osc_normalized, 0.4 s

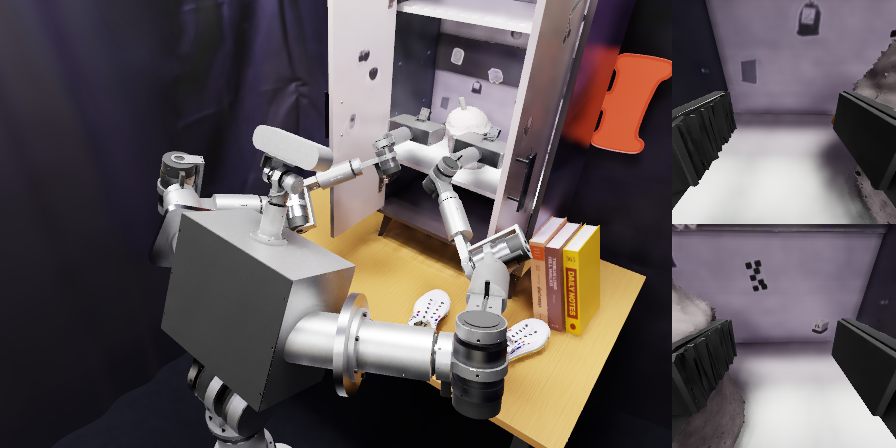R 965 -77 438, 99 -3 -11, -3 -100 0, 70. L 966 144 432, 99 3 -11, 3 -100 0, 70. Base. Camera -314 -572 1033, 62 54 -56, 66 -75 0

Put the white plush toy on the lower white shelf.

[0.003, -0.036, -0.004, -0.006, 0.001, -0.039, -1.00, -0.001, 0.040, -0.005, -0.001, -0.001, 0.041, -1.00, 0.000, 0.000, 0.000]
